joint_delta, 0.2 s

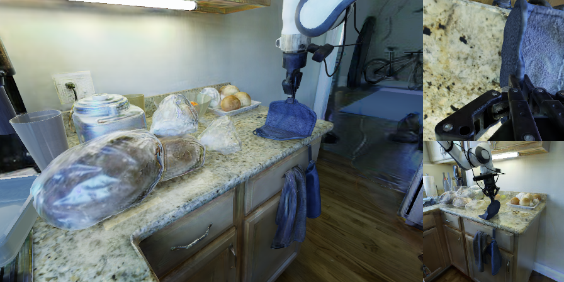R joints 11 13 -4 -108 -9 124 -6, 620 46 134, 5 -15 -99, -30 94 -15, 9. Camera 159 702 326, 76 -50 -42, -56 -83 -3

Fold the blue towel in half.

R557473505464385488631491
